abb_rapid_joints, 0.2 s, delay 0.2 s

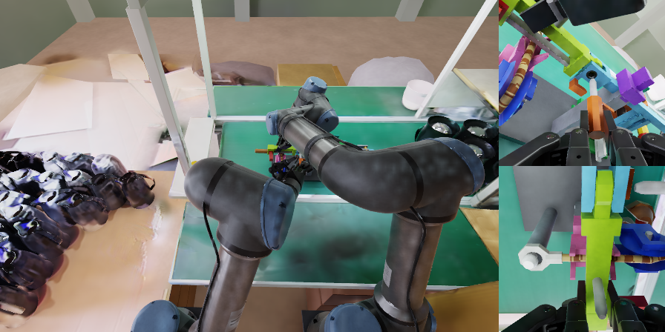R joints -74 -115 -86 -64 109 105, 652 -97 169, -2 33 -95, -100 -2 2, 19. L joints -117 -126 -120 46 95 -51, 565 -183 159, 87 -36 -34, -2 -71 70, 16. Camera -85 -1 914, 65 2 -76, 3 -100 -1
T_ROB_R: MoveAbsJ [-74.1,-115.3,-86.0,-64.4,108.6,104.7], vmax, fine, tool0;
T_ROB_R: g_MoveTo 18.8;
T_ROB_L: MoveAbsJ [-117.2,-126.3,-120.0,46.3,94.6,-50.8], vmax, fine, tool0;
T_ROB_L: g_MoveTo 15.6;

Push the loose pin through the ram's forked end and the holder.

T_ROB_R: MoveAbsJ [-74.1,-115.6,-86.3,-64.0,108.6,104.7], vmax, fine, tool0;
T_ROB_R: g_MoveTo 0.0;
T_ROB_L: g_MoveTo 0.0;
